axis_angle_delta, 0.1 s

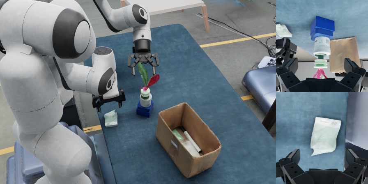R 219 54 59, 1 0 -100, -100 0 -1, 84. L 407 129 151, -21 -82 -53, 97 -24 -1, 85. Camera 111 -695 965, 21 65 -73, 95 -31 0

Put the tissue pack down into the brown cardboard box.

right position: -0.2 0.4 -0.1; rotation: -0.02 0.03 1.00 2.6; gripper: 8.4
left position: 0.0 0.0 0.0; rotation: 0.21 -0.98 0.04 0.1; gripper: 8.5
